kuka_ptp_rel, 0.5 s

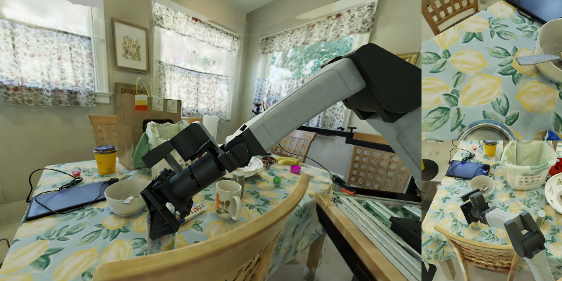R joints 4 136 95 0 0 0, 588 41 84, 75 5 -66, 7 -100 0, 61. Camera 444 349 356, 14 -97 -21, -99 -16 7

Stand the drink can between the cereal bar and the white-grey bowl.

PTP_REL {A1 -0.02, A2 -4.21, A3 2.96, A4 -7.36, A5 -0.01, A6 -0.02}
GRIP(55.0)
